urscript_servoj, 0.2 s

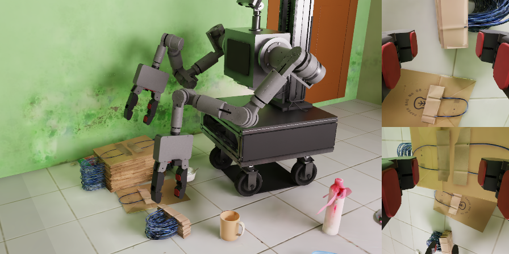R joints 150 -94 54 93 26 -119 -56, 548 -250 327, 39 10 -92, -89 -22 -40, 106. L joints -125 -102 141 -68 -10 97 -160, 524 234 117, 16 10 -98, 95 27 19, 106. Camera 933 1683 994, -32 -89 -34, -94 34 0
servoj([2.6188, -1.6348, 0.9427, 1.6171, 0.4619, -2.0848, -0.9813]) # right
rq_move(1) # right
servoj([-2.1853, -1.7748, 2.4672, -1.1823, -0.1664, 1.6974, -2.7864]) # left
rq_move(0) # left

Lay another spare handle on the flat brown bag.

rq_move(2) # right
servoj([-2.1866, -1.7582, 2.4569, -1.2500, -0.1233, 1.8389, -2.8334]) # left
